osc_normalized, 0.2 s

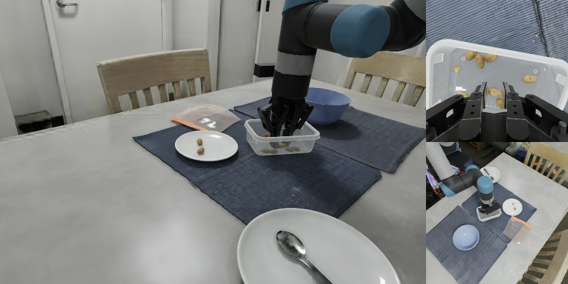R 569 -5 25, -1 1 -100, -33 -94 0, 22. Camera 240 514 319, 65 -61 -46, -66 -75 5

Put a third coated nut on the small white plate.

[0.021, 0.011, 0.068, -0.007, 0.007, 0.000, 1.00]
